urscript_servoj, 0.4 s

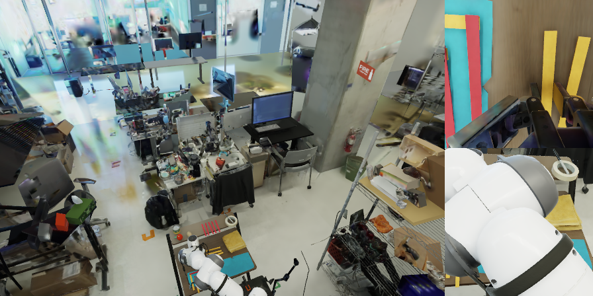R joints 42 66 -30 -84 40 138 82, 651 205 17, -1 -1 -100, 100 7 -1, 22. Camera -528 370 2040, 77 -27 -57, -33 -95 0
servoj([0.7358, 1.1459, -0.5167, -1.4652, 0.7054, 2.4163, 1.4347])
rq_move(191)

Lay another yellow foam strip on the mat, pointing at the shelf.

servoj([0.7307, 1.1590, -0.5111, -1.4554, 0.7058, 2.4259, 1.4349])
rq_move(190)
